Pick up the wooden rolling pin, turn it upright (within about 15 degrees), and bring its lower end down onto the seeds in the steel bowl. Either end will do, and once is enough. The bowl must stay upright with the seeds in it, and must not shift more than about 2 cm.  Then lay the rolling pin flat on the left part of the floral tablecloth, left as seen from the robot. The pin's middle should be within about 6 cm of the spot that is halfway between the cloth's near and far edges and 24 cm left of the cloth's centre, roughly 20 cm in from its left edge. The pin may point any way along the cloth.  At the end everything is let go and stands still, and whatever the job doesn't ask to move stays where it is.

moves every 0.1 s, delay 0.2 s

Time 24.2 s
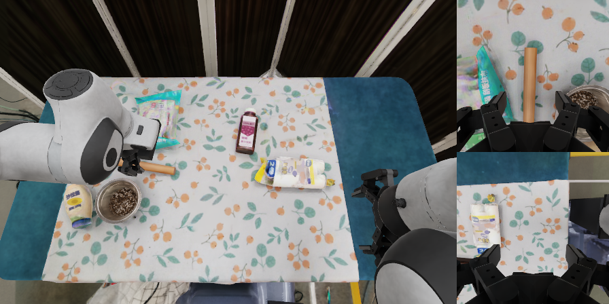C569 R558611261500600499493499400085e550524144 L437655308500600500487500401065e429521215

hold
hold
hold
hold
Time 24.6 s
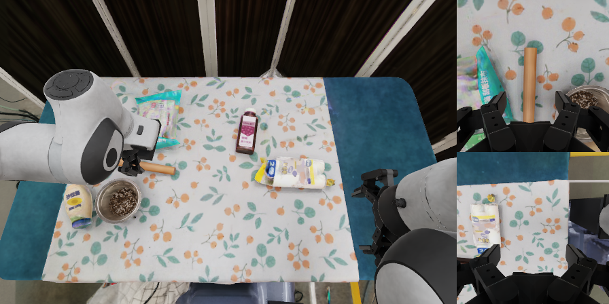C569 R558611261500600499493499400085e550524144 L437655308500600500487500401065e429521215

hold
hold
hold
hold
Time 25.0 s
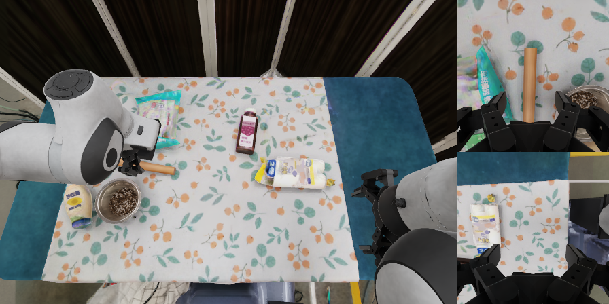C569 R558611261500600499493499400085e550524144 L437655308500600500487500401065e429521215

done
